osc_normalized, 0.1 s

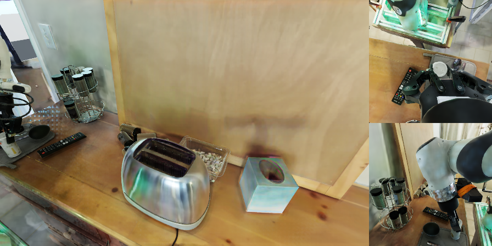R 243 227 83, -32 -11 -94, -29 96 -2, 41. Camera 81 -555 536, 74 34 -57, 45 -89 5

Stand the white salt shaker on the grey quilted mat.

[-0.001, 0.001, -0.017, 0.000, 0.000, 0.000, 0.98]
